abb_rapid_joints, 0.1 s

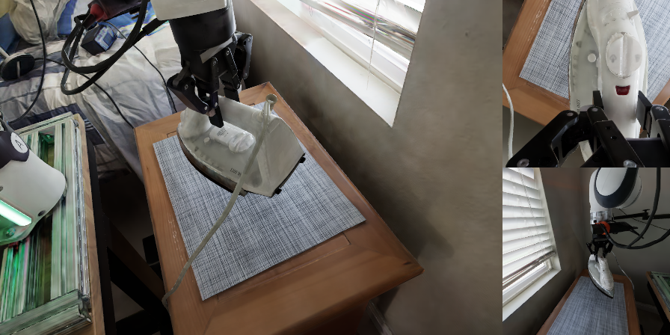R joints -22 -13 3 -159 2 146 42, 362 -123 258, 1 1 -100, 87 48 1, 35. Camera 286 -488 538, 17 65 -74, 91 -40 -13
MoveAbsJ [-21.8,-12.7,3.0,-158.8,1.7,146.4,42.0], vmax, fine, tool0;
g_MoveTo 35.4;

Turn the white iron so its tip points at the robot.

MoveAbsJ [-20.2,-2.8,2.9,-154.3,-0.4,151.8,30.8], vmax, fine, tool0;
g_MoveTo 0.5;
